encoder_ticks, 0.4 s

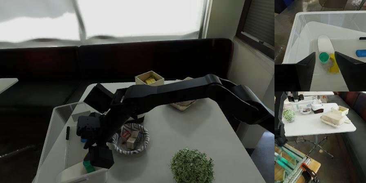R joints 30 146 131 -33 -18 -19, 532 371 110, 40 59 -70, 83 -56 1, 40. Camera 202 478 523, 56 -61 -56, -77 -63 -7
2393,3706,3537,1675,1847,1832,40

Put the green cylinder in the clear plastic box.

2382,3575,3476,1597,1841,1823,70
